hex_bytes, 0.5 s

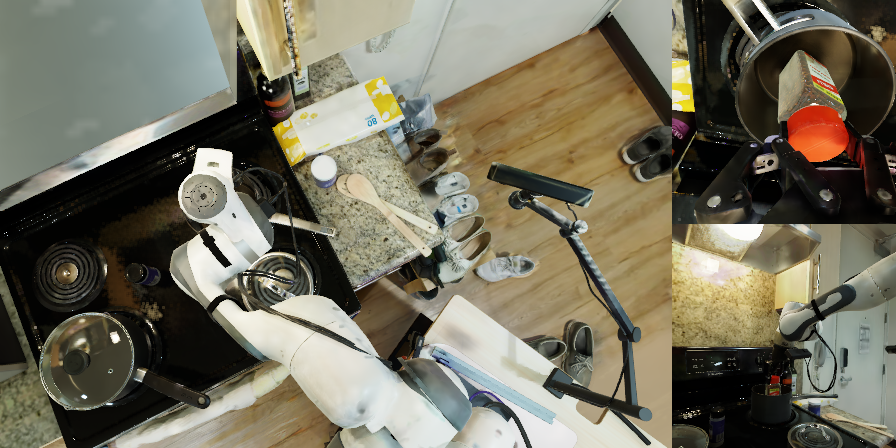R -267 1012 267, -19 95 25, -76 2 -65, 56. Camera 1223, 0 98 20, 100 0 0

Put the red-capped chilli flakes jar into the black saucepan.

83C7FC8908037F77EACD5
